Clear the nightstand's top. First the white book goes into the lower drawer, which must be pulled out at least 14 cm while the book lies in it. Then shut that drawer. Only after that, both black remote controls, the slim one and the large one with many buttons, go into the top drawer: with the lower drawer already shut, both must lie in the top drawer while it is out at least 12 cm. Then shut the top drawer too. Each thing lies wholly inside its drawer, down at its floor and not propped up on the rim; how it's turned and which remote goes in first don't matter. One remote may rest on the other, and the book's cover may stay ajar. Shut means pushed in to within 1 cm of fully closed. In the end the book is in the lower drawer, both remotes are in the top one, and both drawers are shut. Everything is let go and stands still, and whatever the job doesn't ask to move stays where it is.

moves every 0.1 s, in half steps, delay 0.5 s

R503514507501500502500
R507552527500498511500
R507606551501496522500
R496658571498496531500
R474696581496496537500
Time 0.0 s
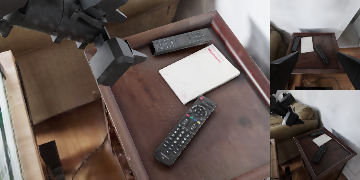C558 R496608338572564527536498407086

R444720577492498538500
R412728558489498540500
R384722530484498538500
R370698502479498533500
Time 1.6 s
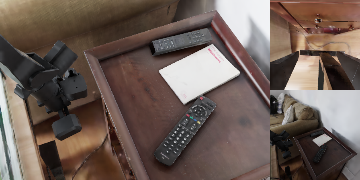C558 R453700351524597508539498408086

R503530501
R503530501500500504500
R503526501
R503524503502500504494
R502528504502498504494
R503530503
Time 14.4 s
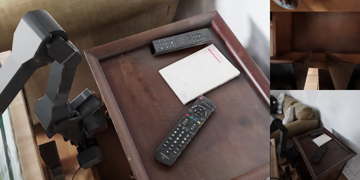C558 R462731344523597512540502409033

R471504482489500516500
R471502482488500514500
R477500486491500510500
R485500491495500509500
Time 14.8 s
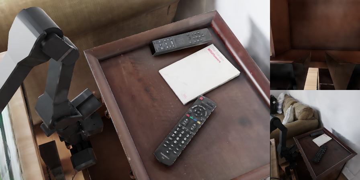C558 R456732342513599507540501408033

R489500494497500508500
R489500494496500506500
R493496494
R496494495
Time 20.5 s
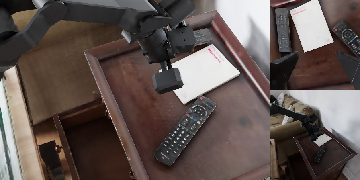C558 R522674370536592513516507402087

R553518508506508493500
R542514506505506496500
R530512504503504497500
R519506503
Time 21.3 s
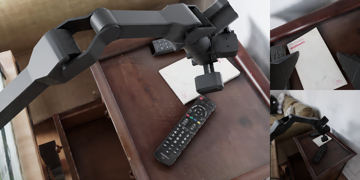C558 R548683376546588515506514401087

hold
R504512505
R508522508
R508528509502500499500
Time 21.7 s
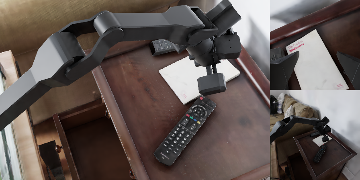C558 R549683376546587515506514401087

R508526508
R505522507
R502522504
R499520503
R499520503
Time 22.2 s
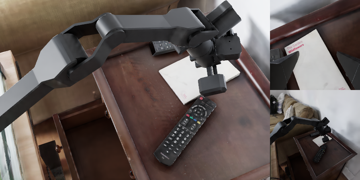C558 R550686377546587516506515401087

R496512506
R493506509
R488496514
R487488516
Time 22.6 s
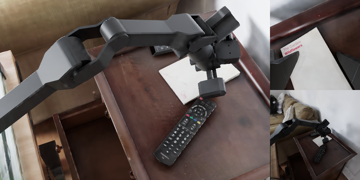C558 R550691378547587516506515401087

R488480514
R491474510
R492470512
R494470511
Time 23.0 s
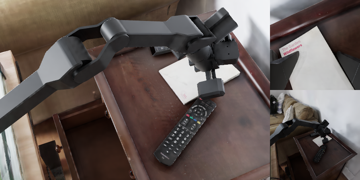C558 R549691380547587516506515401087

R495478509
R498490501
R503498497
R503502492
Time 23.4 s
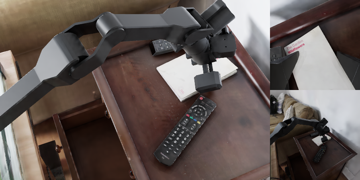C558 R548687382546587516506515401087

R503504492
R502502495
hold
hold
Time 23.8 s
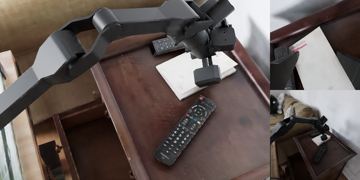C558 R547684383547587516505515401087

hold
hold
hold
R494506496503486501500
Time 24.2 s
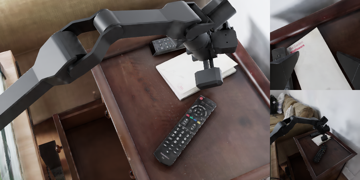C558 R548684382547587516505515401087

R486510493505472502500
R482512493508466503500
R482510493508466503500
R482508495507464501500
R482510495508464499500
R485510496507470501500
R489510496505474502500
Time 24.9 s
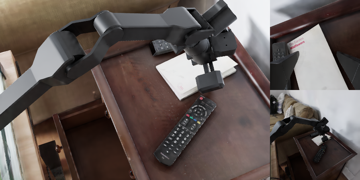C558 R545686380541587527522520404087

R492508497503478503500
R491510499503478503500
R490502507503486501500
R487494516
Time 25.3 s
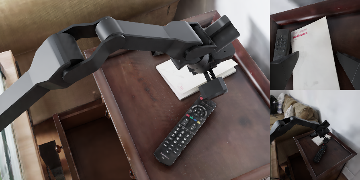C558 R543688379534585540541525412087

R487484516
R490474513
R494478507
R495476509
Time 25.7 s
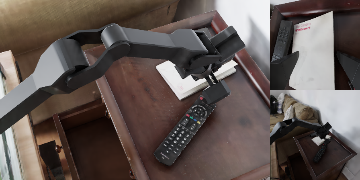C558 R541689379526585546552528420087

R495474509
R493470509
R492476508
R491478510
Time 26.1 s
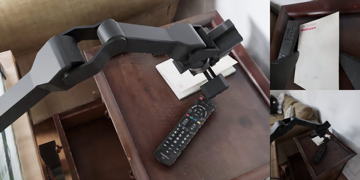C558 R540685382526585546552528420087

R492476512
R490474513
R491472515
R492478512
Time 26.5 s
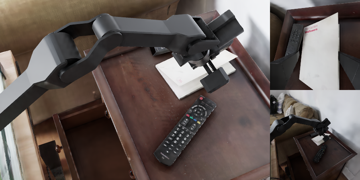C558 R539680384526585546552528420087

R492478512500502500485
R490478513497502499485
R488476514
R488476514497502497500
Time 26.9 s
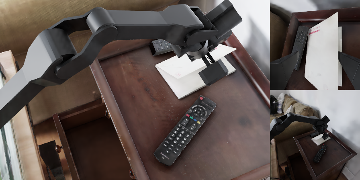C558 R537675386526585546552528420087

R486476513497502497480
R484480513497502497482
R478482516497502497494
R481484512495502498507
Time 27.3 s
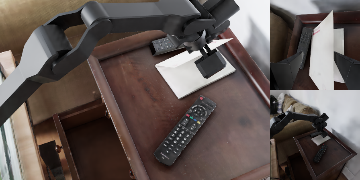C558 R535671389527585545552526419072

R479488511495502498479
R477490512497502497482
R477494512497502497495
R479494511497502497507
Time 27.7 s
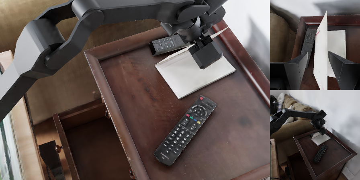C558 R532667392529586542551523417054

R482494508
R489504500495500504479
R499512492493498509479
R502514488492498512491
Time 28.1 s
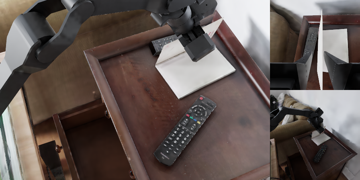C558 R528665394531586540551520416037

R499516492494498511508
R499514492495498509500
R499512494494498507500
R499510494494498507500
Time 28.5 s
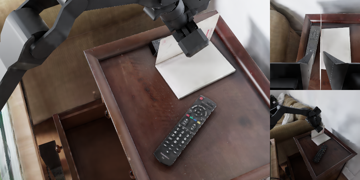C558 R526665394530588537550518416004

R500506496498498505500
R498504496
R498508496
R499508498
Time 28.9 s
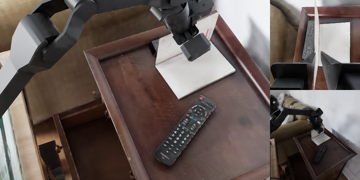C558 R526668392523592533551518416011

R500502500498500501489
R500498500500500500489
hold
hold
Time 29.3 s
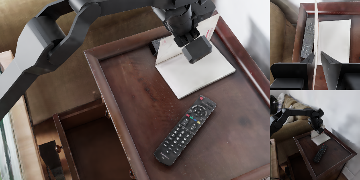C558 R526669391521592533551519416011

hold
R495490493
R492480491
R492480492
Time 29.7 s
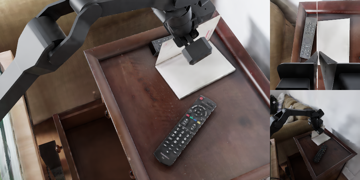C558 R526669391521592533551519416001

R497490497
hold
hold
hold
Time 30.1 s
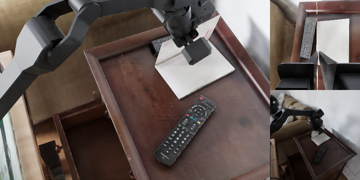C558 R525667390521592533551519416001

R499490492497498499499
R493460475494490496499
R488422453492480491499
R479392431489472485499
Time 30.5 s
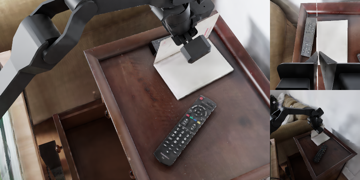C558 R525666390520592533551518416001

R467378418487468484499
R457380414485466485499
R453392420486468488499
R457416436489474490499
R471450458493484494499
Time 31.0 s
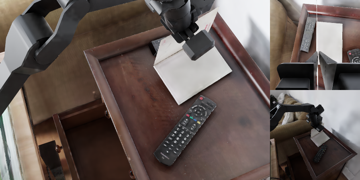C558 R523653382521593531562512422001

R488480483497494497499
R497496497
hold
hold
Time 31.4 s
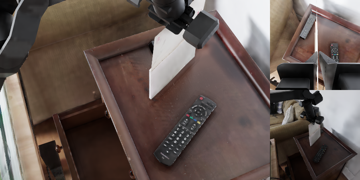C558 R515631366522593528578500437001

hold
R496498495500498500499
R486496482500492500499
R469492463498486501499
